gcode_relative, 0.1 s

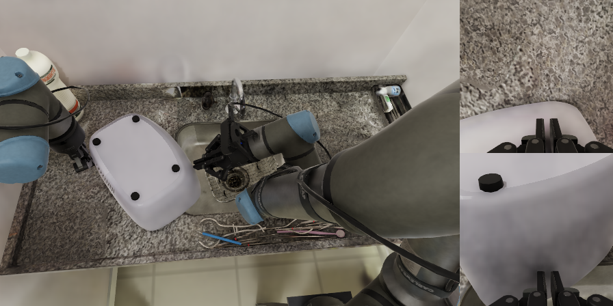R 419 -23 79, 4 81 -59, 100 -5 0, 9. L 429 256 110, 0 1 -100, 92 38 0, 8. Camera 97 -49 760, 46 -8 -89, -8 -100 5

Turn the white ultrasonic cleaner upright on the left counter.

T1 G91 G1 X-5.5 Y1.1 Z0.0 A-0.2 B0.1 C0.3 S8.9
T2 G91 G1 X6.6 Y-0.7 Z-0.3 A-0.2 B0.0 C-2.4 S9.0
